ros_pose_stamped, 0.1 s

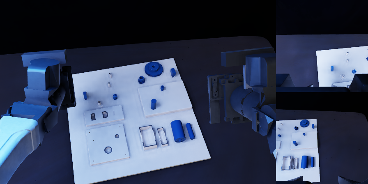R 333 -256 229, 72 -2 -69, -1 -100 2, 74. L 482 133 152, 82 -5 -56, -5 -100 1, 39. Camera -3 3 823, 57 -9 -82, -15 -99 0
right_pose: {position: {x: 0.3327, y: -0.2565, z: 0.2287}, orientation: {x: 0.919, y: -0.001, z: 0.394, w: 0.011}}
right_gripper: {position: 0.0740}
left_pose: {position: {x: 0.4816, y: 0.1329, z: 0.1520}, orientation: {x: 0.884, y: -0.018, z: 0.466, w: 0.017}}
left_gripper: {position: 0.0385}

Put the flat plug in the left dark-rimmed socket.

left_pose: {position: {x: 0.5141, y: 0.1083, z: 0.1248}, orientation: {x: 0.880, y: -0.013, z: 0.475, w: 0.014}}
left_gripper: {position: 0.0352}
